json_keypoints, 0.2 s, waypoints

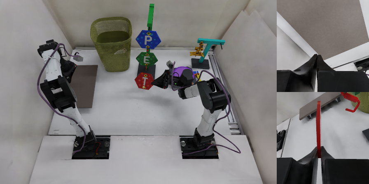R 340 -53 143, 22 98 2, 88 -18 -44, 6. L 340 448 165, 13 -11 -99, -51 -86 3, 0. Camera -190 44 943, 50 -1 -87, -1 -100 0
{"right": {"points": [314.1, -170.6, 140.0, 328.9, -51.1, 148.6, 351.6, -55.8, 137.2]}, "left": {"points": [324.3, 461.1, 283.5, 334.8, 439.1, 165.6, 345.0, 456.3, 165.0]}}

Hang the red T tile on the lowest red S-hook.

{"right": {"points": [329.8, -171.3, 132.2, 342.5, -51.9, 141.1, 360.5, -54.9, 132.8]}, "left": {"points": [324.4, 460.8, 283.5, 335.0, 439.0, 165.6, 345.0, 456.2, 165.0]}}
